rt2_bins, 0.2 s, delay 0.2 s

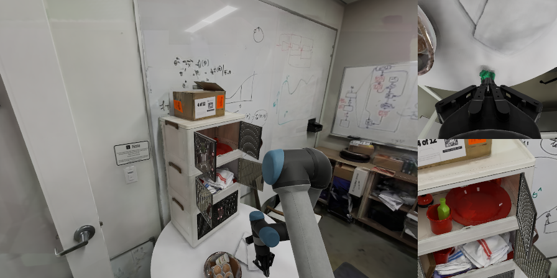R 379 -38 92, -38 3 -92, -8 -100 0, 3. Camera -17 497 1009, 84 -45 -31, -47 -88 -1

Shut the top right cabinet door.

0 129 128 128 129 128 128 255
